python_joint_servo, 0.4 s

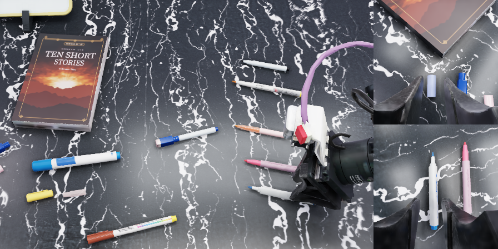R joints 7 61 27 -34 -46 -59, 185 -181 55, 18 74 -65, 97 -24 1, 25. L joints 31 97 48 -31 64 76, 313 335 51, 54 -72 -43, -79 -61 2, 26. Camera -117 -2 701, 54 -2 -84, -2 -100 1
right.servo_j([0.121, 1.061, 0.480, -0.591, -0.803, -1.028])
right.gripper.move(0.025)
left.servo_j([0.533, 1.691, 0.845, -0.537, 1.114, 1.322])
left.gripper.move(0.026)

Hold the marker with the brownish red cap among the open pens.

right.servo_j([0.112, 1.095, 0.501, -0.611, -0.809, -1.039])
right.gripper.move(0.026)
left.servo_j([0.533, 1.683, 0.869, -0.594, 1.118, 1.342])
